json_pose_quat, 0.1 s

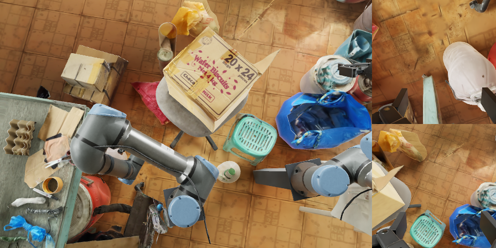R 371 -346 1246, 49 0 -87, -1 -100 0, 87. L 359 537 514, 2 14 -99, -75 66 8, 87. Camera 148 244 2105, 16 -3 -99, -20 -98 0
{"right": {"position": [0.371, -0.346, 1.246], "rotation": [0.000, 0.967, -0.005, 0.254], "gripper": 0.087}, "left": {"position": [0.359, 0.537, 0.514], "rotation": [0.040, -0.408, 0.910, 0.059], "gripper": 0.087}}

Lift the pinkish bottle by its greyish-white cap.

{"left": {"position": [0.355, 0.618, 0.486], "rotation": [0.080, -0.475, 0.874, 0.064], "gripper": 0.088}}
